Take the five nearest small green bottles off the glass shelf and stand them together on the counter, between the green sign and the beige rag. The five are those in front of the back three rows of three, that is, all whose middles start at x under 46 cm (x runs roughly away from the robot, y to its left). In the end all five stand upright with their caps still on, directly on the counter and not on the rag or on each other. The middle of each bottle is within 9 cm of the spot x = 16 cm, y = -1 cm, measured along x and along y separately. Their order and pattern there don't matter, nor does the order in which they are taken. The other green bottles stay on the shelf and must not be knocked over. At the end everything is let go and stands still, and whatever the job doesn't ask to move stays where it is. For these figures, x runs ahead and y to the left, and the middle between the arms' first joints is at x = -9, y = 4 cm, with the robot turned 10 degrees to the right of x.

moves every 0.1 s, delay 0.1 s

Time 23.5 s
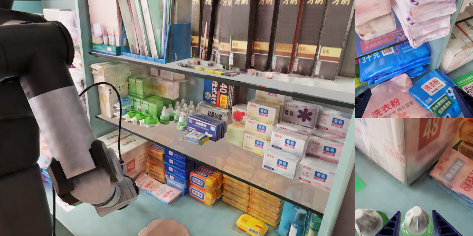C523 R449673473488550586599499514040e455582370 L351591530571559538547500412103e282539442

R500458495
R505443495501503501500
R509435494501506501500
R518432493501511501500
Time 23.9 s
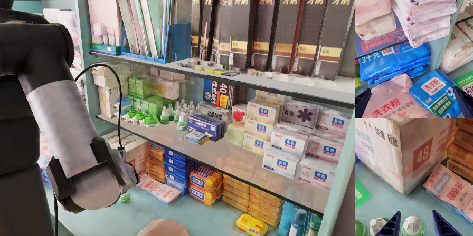C523 R451655470491551586599499511040e461576358 L351591530571559538547500412103e282539442

R522434492501514501500
R525435491501515500495
R527435492501515500495
R528436493502515500500
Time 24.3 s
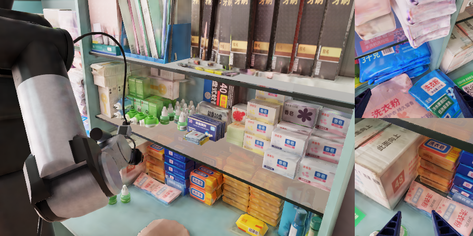C523 R461629466508551586600500491037e459570345 L351591530571559538547500412103e282539442

R529436494502515500500
R533443504501517500500
R537448514501518500500e498523532
R540459530502518500500
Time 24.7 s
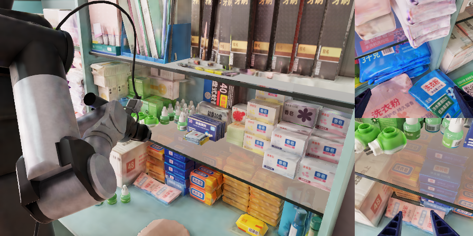C523 R475606465529551581594499466035e458571346 L351591530571559538547500412103e282539442

R544470540502519500500
R541484545501517500500
R536493546501514500500
R529499538500511500500
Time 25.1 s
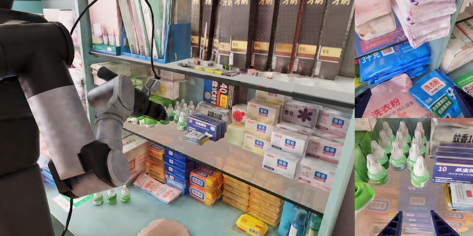C523 R492595481549550572583500444035e459581371 L351591530571559538547500412103e282539442

R524500531500509500500
R516501520500506500500
R510501512500504500500
R504501505
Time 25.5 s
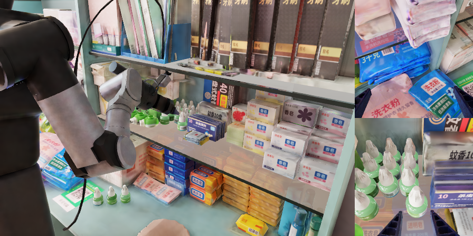C523 R500595492557550566576500435035e459581387 L351591530571559538547500412103e282539442

R501500502e507497502
Re508497500
hold
hold
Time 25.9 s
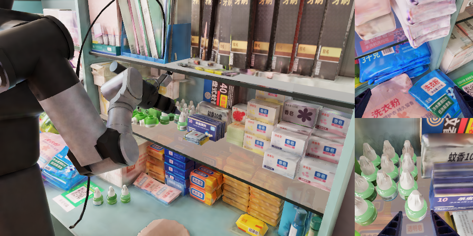C523 R501595493558549565575500434035e461581388 L351591530571559538547500412103e282539442

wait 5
R502504503
R505508506
R509515511
R512520515
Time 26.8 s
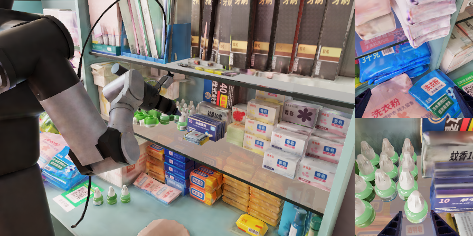C523 R503598494558550565575500434035e461580389 L351591530571559538547500412103e282539442

R512519514e509495507
R511515512e510494507
R507509508
R503506504
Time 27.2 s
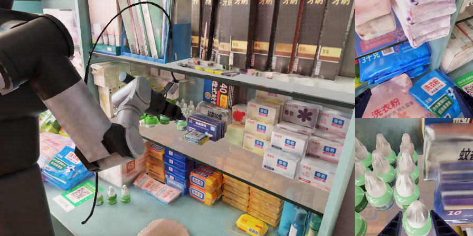C523 R507605499558550565575500433035e464579391 L351591530571559538547500412103e282539442

R501502503500500500481
R500501502500500500481
R499500502500499500490
R499500501500499500491
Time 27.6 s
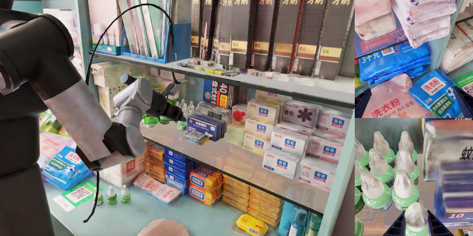C523 R508606500558550565575500433026e464578392 L351591530571559538547500412103e282539442

R499496500500500500491
R498492498500500500492
R495484495e507497496
R493478491e507497494
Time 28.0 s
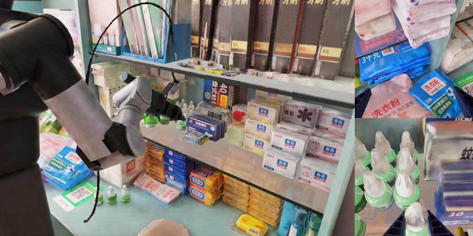C523 R507604499557551564575500433026e464578392 L351591530571559538547500412103e282539442

R493482493
R494489495
R498496496
R499498499
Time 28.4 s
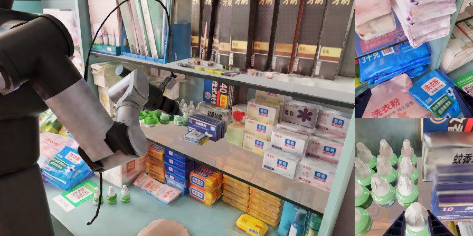C523 R505599497557550565575500434026e466578390 L351591530571559538547500412103e282539442

hold
hold
R496499494500498500490
R492499489500497500490
R482499477500494500490
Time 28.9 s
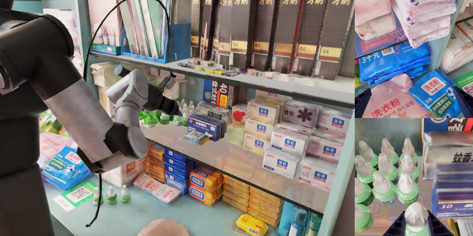C523 R504598495556550566576500435026e466578387 L351591530571559538547500412103e282539442

R472500467500490500490
R464500456501487500490
R458499450501485500490
R453504449500484500490
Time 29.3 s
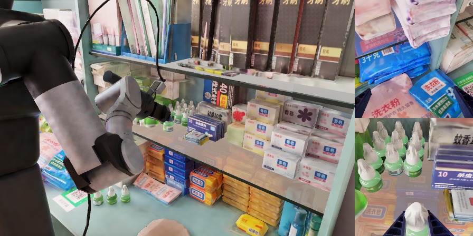C523 R492598480546550573585500447026e465576368 L351591530571559538547500412103e282539442

R451508451500483500490
R449519459500483500490
R447528466499482500490
R446539477499483501490
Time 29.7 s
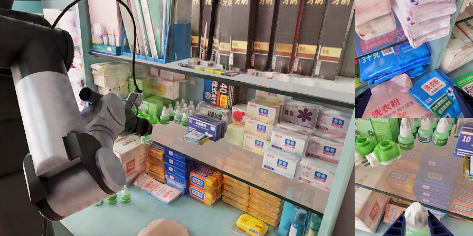C523 R472603462527549583595499469026e461566341 L351591530571559538547500412103e282539442

R449546486499484501490e479496485
R449551492499485501490
R452551496499486501490
R452553497499486501490
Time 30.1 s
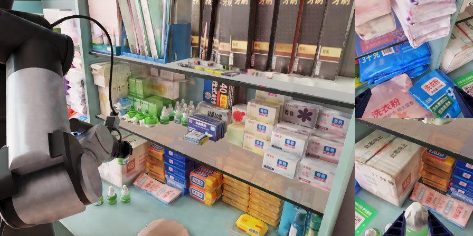C523 R451622457507549587600499493026e454564335 L351591530571559538547500412103e282539442

R454552498500486500490
R462556498499488500490
R471560498499491500490
R484558499500495500490
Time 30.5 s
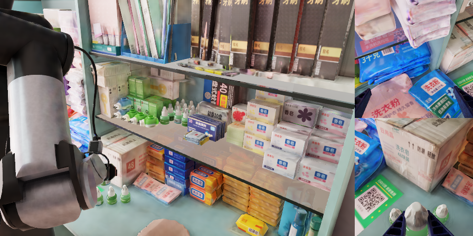C523 R433644457490550586599500511026e449571341 L351591530571559538547500412103e282539442

R493555498
R500547499
R502541499
R502531500
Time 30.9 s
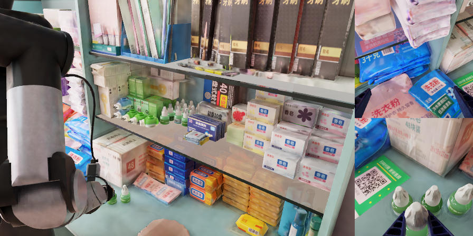C523 R430664457487549586599500514026e442578349 L351591530571559538547500412103e282539442

R502525500
R501515501
R502509500
R501504501500499500515
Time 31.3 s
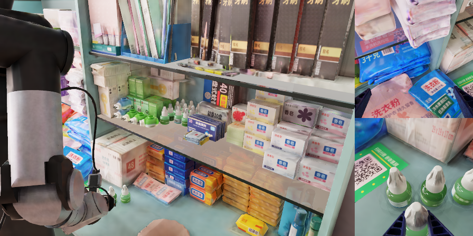C523 R430673456488550586599500514026e438582355 L351591530571559538547500412103e282539442

R501502501500499500515
R500500501500500500510
hold
hold
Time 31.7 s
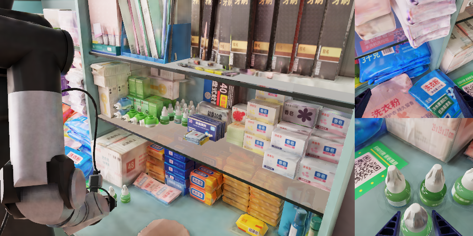C523 R430674456487550586599500515039e439582356 L351591530571559538547500412103e282539442

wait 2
R500493500
R500486499
R501468497
R501454496
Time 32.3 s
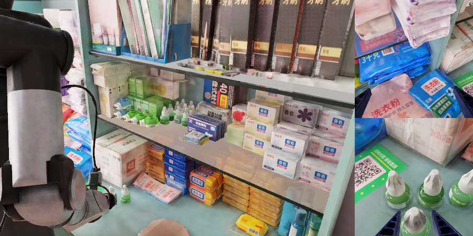C523 R431670456488551585599500514039e441580353 L351591530571559538547500412103e282539442

R507440502501501500500
R512433508501502500500
R520432515502503500500
R525434519502504501500
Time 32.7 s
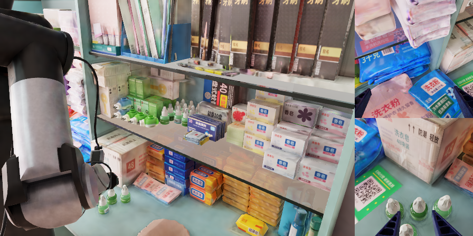C523 R436647457491551585599500511039e452572343 L351591530571559538547500412103e282539442

R529436521501505500495
R531436521501505499495
R531436522502504500500
R532437524502505500500
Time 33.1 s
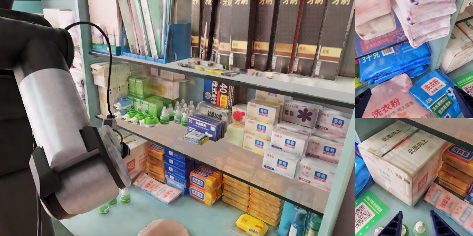C523 R448621464497551586600501503035e466565344 L351591530571559538547500412103e282539442

R537444531501505499500
R539450537501505499500
R544462544501506498500e525500542
R545472550501507498500e518504546
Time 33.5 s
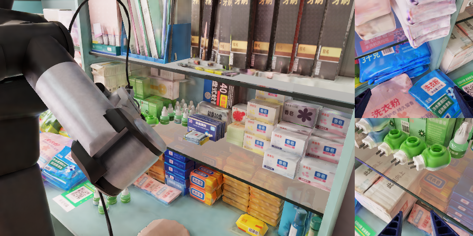C523 R463601477503551586600501495035e480560356 L351591530571559538547500412103e282539442

R545485551501507499500
R542493550501506499500
R534499540500505499500
R526500533500503500500
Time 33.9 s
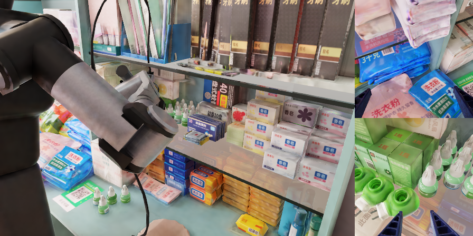C523 R480595497512550586599500486035e486561373 L351591530571559538547500412103e282539442

R517501522
R511500513500502500500
R504501506
R501501502
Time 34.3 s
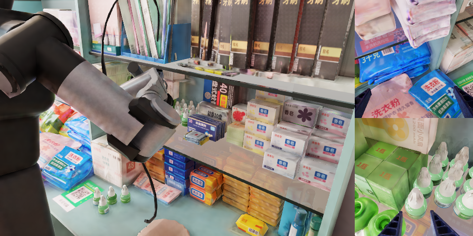C523 R486595505514550586599500484035e487561381 L351591530571559538547500412103e282539442

hold
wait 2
R501505504
R502509509
R502515516
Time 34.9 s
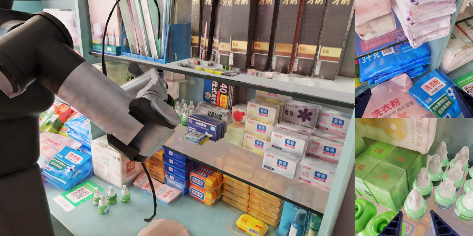C523 R487596506514550585599501483035e486562383 L351591530571559538547500412103e282539442

R503520521
R503520520
R504517516
R503511510
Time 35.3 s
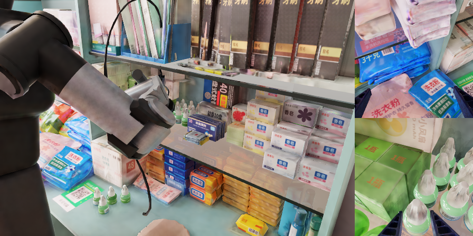C523 R488604514514550585599501483035e483564389 L351591530571559538547500412103e282539442

R501506505
R500502503500500499482
R500501503500499499482
R500501501500499500490
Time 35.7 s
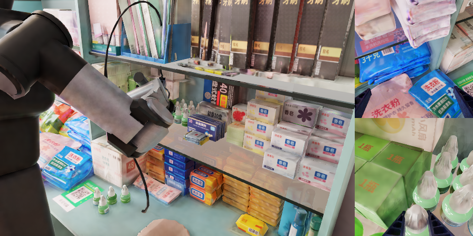C523 R488606516515550585599500483027e482565392 L351591530571559538547500412103e282539442

R501501500500500500492
R501496497500500500492
R501491495500500500492
R503484486
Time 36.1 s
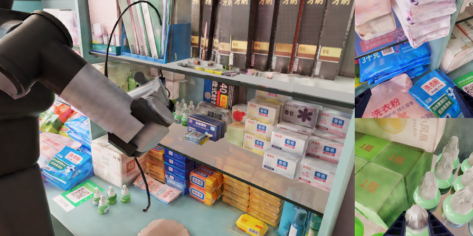C523 R488605516514550585599500484026e483564391 L351591530571559538547500412103e282539442

R505480479
R505485481
R502490486
R501496492
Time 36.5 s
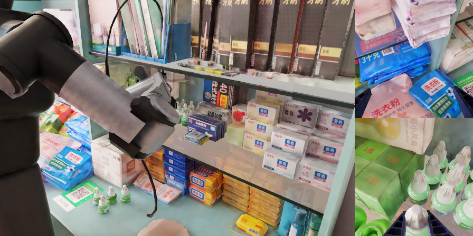C523 R490599509514550585599500484026e486561385 L351591530571559538547500412103e282539442

R501498497
hold
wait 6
R497500494
R493500488500499500490
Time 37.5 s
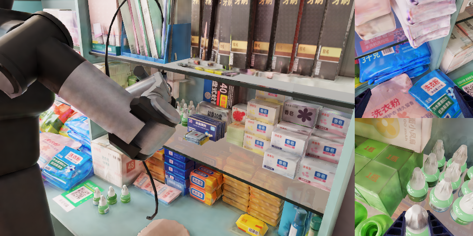C523 R490599507514550585599500484026e486561382 L351591530571559538547500412103e282539442

R485500474500497500490
R478500462500496500490
R470500449500495500490
R465499443500494500490
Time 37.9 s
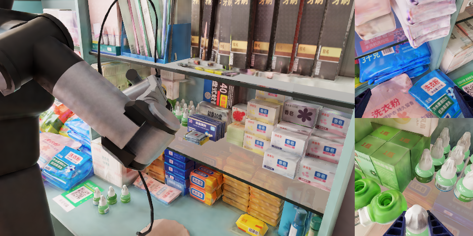C523 R483599495511550586599500488026e486560371 L351591530571559538547500412103e282539442

R462506442500494500490
R460511444500494500490
R459527452500493501490
R460538460500492501490
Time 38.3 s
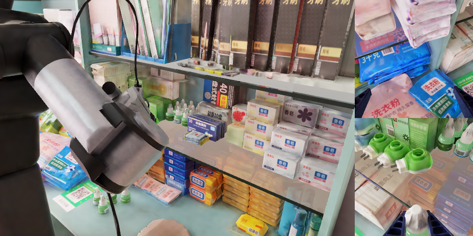C523 R468602472504549587600499496026e480557349 L351591530571559538547500412103e282539442

R463554471498493501490
R466561481498493501490
R468565488499494501490
R471566490499494500490e472526506
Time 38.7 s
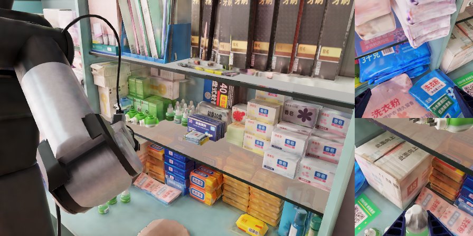C523 R453622462494549587600499507026e469561341 L351591530571559538547500412103e282539442

R476568491499495501490
R482569493499496501490
R489565495
R495558497
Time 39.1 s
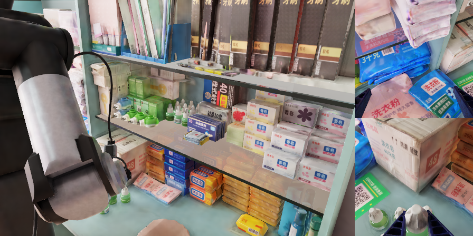C523 R444649460488549586599500514026e459571346 L351591530571559538547500412103e282539442

R498549498
R499543498
R500534499
R500528499
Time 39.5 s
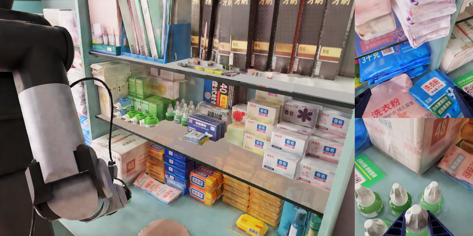C523 R443668459487549586599500514026e453578355 L351591530571559538547500412103e282539442

R499517500
R499510500
R499505501500499499515
R499503501500499499515
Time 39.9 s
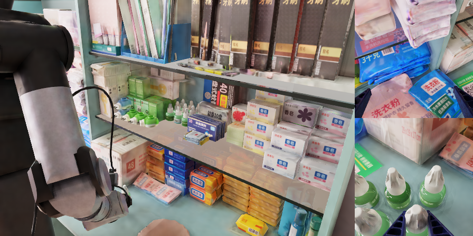C523 R444674459487550586599500514027e451581360 L351591530571559538547500412103e282539442

R499501500500500500510
hold
hold
R498500501
hold
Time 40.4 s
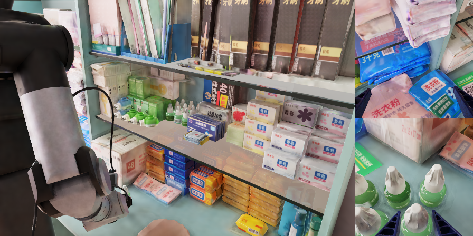C523 R444674459487550586599500514039e451581360 L351591530571559538547500412103e282539442

hold
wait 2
R500494499
R500487498
R502472491
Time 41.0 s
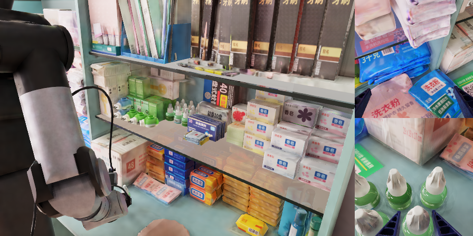C523 R443673459487550586599500515039e451580358 L351591530571559538547500412103e282539442

R502461485
R503460480500500500540
R502463478500500500540
R502475483500500501531
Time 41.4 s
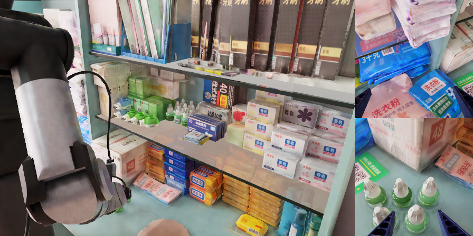C523 R445659452488550586599499515063e455573347 L351591530571559538547500412103e282539442

R501484490501500501513
R501493495
R500497498
hold
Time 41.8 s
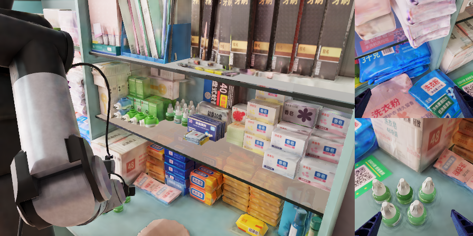C523 R445653448487550586599500515085e456568341 L351591530571559538547500412103e282539442

hold
hold
hold
hold
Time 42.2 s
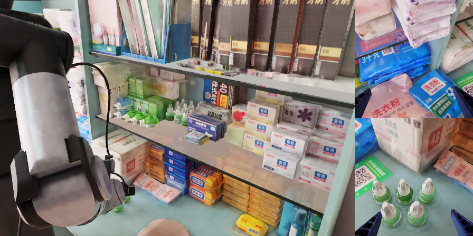C523 R445653448487549586599500515085e456568341 L351591530571559538547500412103e282539442

hold
hold
hold
hold
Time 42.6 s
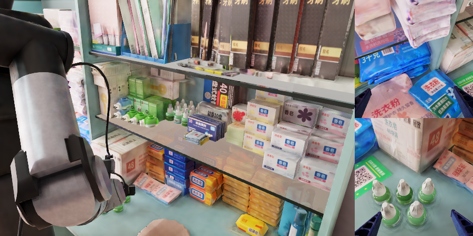C523 R445653448487550586599500515085e457568340 L351591530571559538547500412103e282539442

hold
hold
hold
hold
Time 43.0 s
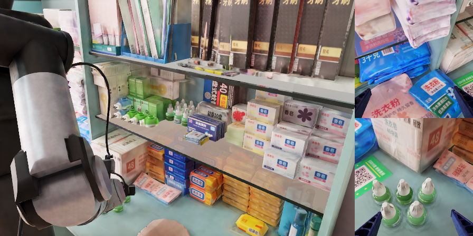C523 R445653448487550586599500515085e457568340 L351591530571559538547500412103e282539442

done
